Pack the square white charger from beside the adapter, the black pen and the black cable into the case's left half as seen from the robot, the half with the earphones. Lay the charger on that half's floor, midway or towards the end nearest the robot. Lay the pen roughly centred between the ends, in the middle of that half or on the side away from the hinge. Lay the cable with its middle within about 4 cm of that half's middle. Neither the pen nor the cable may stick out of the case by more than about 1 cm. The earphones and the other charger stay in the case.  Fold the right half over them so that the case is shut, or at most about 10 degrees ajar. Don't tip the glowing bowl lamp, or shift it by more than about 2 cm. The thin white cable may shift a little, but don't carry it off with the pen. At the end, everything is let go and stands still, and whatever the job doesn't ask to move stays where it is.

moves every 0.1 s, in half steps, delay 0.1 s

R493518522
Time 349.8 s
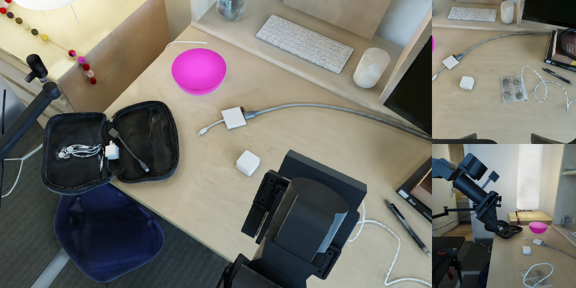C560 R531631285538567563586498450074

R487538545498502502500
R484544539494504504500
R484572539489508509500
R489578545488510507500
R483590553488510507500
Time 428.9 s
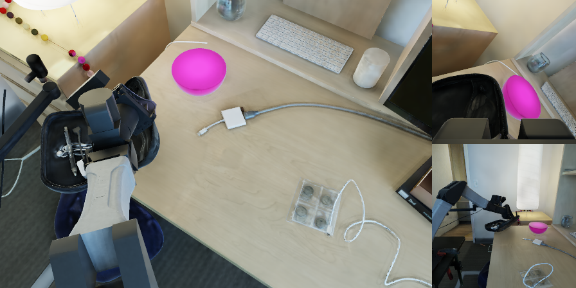C560 R464659365512536593576437515006

R517496491497506486495
R517498491497506488495
R518498493497506488495
R518498493497506490495
R516498493497506490495
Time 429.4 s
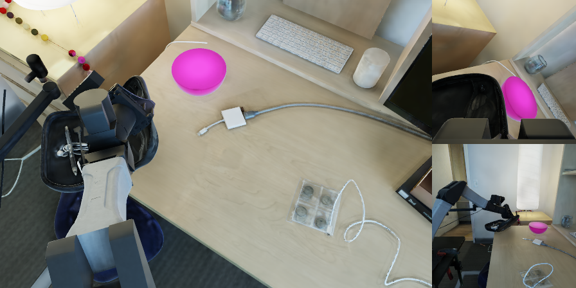C560 R464658365514535593573434514006

R512498493498504494495
R508498496
R504498498
hold
hold
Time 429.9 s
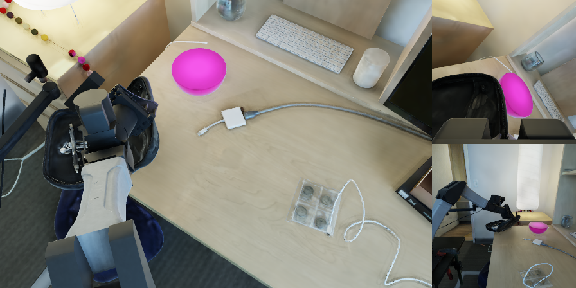C560 R466658364517536592571431513006

hold
R498500500500498500540
R498500500500498500540
R498502500500498502540
R496504500500498502524
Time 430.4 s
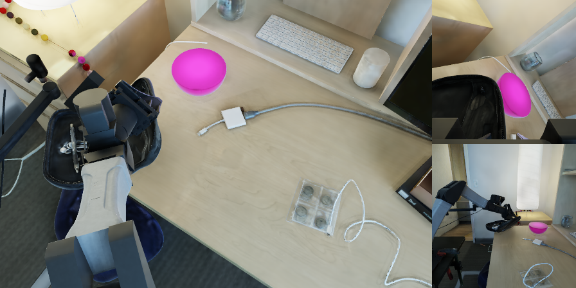C560 R466657364518535592571430513044

R496508498500498502506
R494510498
R496510498
R498508500
R498508500
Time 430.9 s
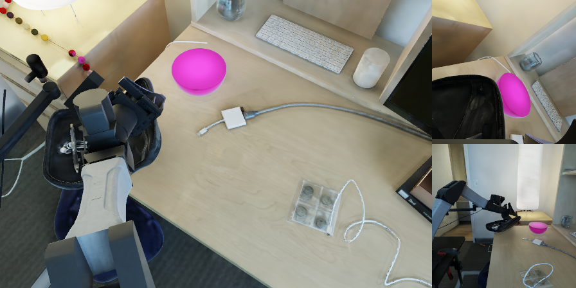C560 R467657364518535592571430513058

R496506500
R496506500
R498504500
R498504500
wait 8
R509502487497500512514
R516500475495502524514
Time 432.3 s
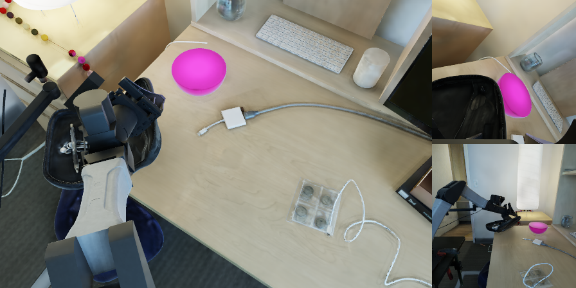C560 R466658364517535592571431513058

R518492461494500538505
R526476458497502548500
R524468458499502554500
R514474459499502556500
R503490458495500556500
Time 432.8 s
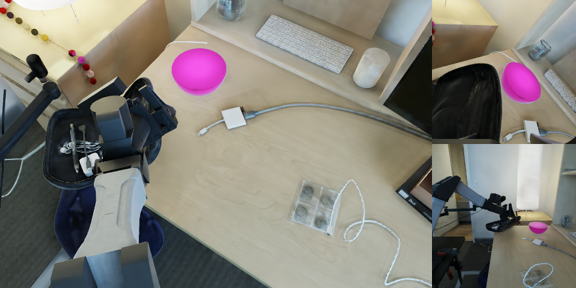C560 R471658355509542590586450515072

R497502458493498557500
R494506460492498559500
R494504462492498559500
R490502467494498559500
R486502467494498559500
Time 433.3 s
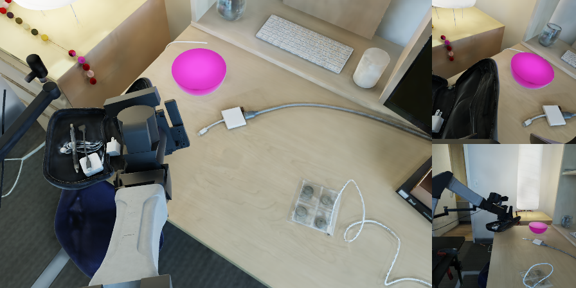C560 R472660347494547588597484515072

R482504471494498559500
R480504473494496559500
R478506475494498559500
R476508475494498559500
R473512478492498559500
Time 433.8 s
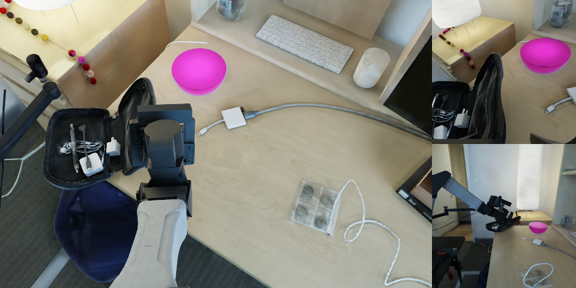C560 R471663342479546586598516515072

R471514480491498557500
R471520484489498555500
R473530486487498551500
R479540487485498543500
R483550487482498535500
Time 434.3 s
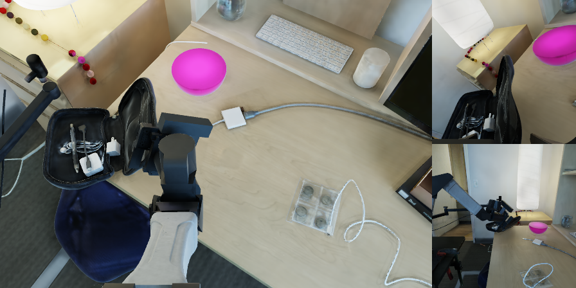C560 R466663339463534587585550516072

R485550489484498529500
R488544493485498525500
R490544495485500523500
R492544496485500523500
R496542496487502517500
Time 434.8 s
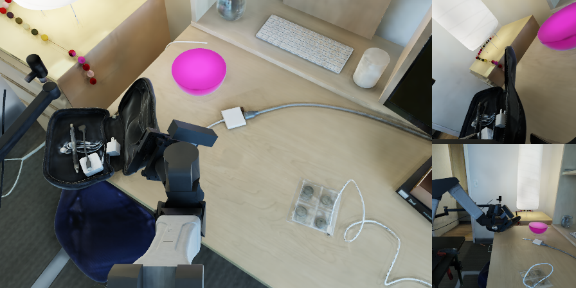C560 R462666338457531585576563516072

R500538496489502511500
R504532498490502507500
R506530500492502502500
R506530500492500502500
R508530500492500500500
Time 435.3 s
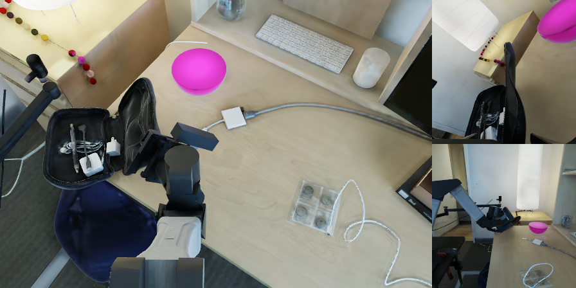C560 R461668338455530584571569514072

R508526500494502500500
R504510502
hold
hold
hold
R502502502500500500460
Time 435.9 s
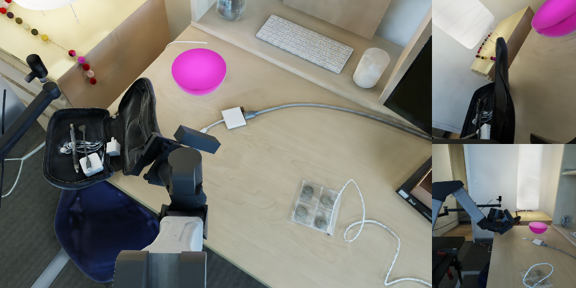C560 R461672337455532583571570512072

R500502502500500500460
R500500502500500500460
R500496502500500500465
R500494502502500500476
R500496502502500500477
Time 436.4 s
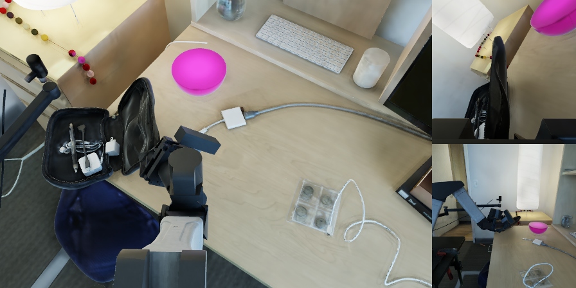C560 R462672337454532583571570511024

R500496502500500500478
R500496502500500500478
R500494502
R500494502
R500496502
R500496502
R500496502
R500496502
R500496502
R500496502
R500496502
R500496502
R500496502
R500496502
R500496502
R500496502
R500496502
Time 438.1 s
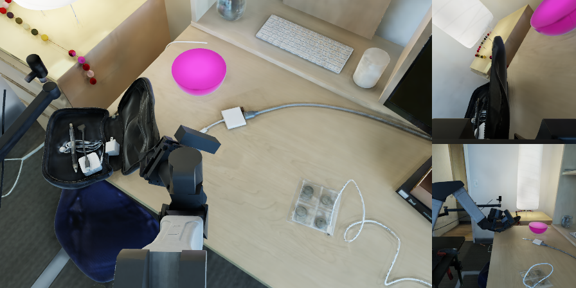C560 R462672337454533583570570511024

hold
hold
R500496502
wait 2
R494490498503500490490
R488484499507500480490
R482476495510500465490
R478472495513500455490
R474470496515500447490
R476472497517498445490
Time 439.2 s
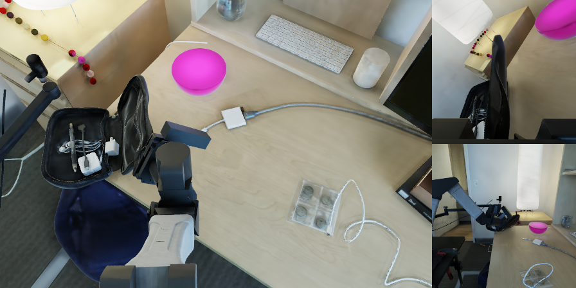C560 R459669337459538583579560512024

R476474497517498443490
R476478495517498443490
R474480496517500443490
R474480494515500445490
R474482494515500445490
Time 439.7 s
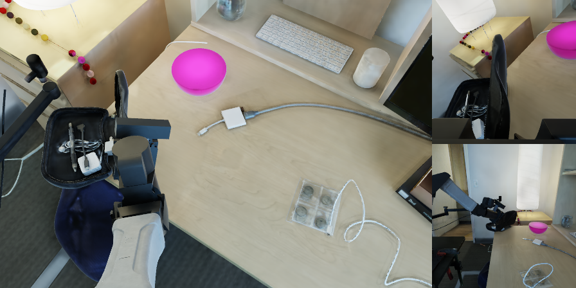C560 R454665336470543585593534516024

R473486492515500443490
R471490492515500443490
R471494490513500443490
R473498488511500443490
R475500489511500445490
